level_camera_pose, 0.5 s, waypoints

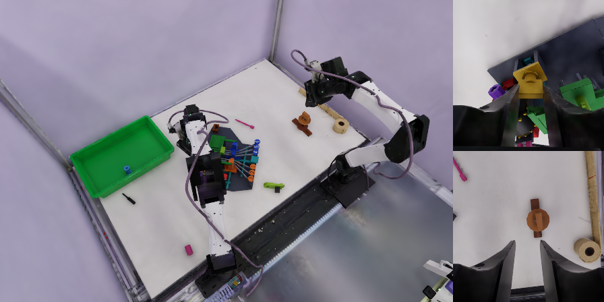R 337 846 805, -31 76 58, 88 -1 48, 32. L -120 970 616, -20 97 15, 61 0 79, 32. Camera 1055, 0 83 55, 100 0 0
R584712451469576558588499548032 L470742404480597515561500579032

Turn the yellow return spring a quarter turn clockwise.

R584712451469576558587499548031 L471747402489598518591502542000
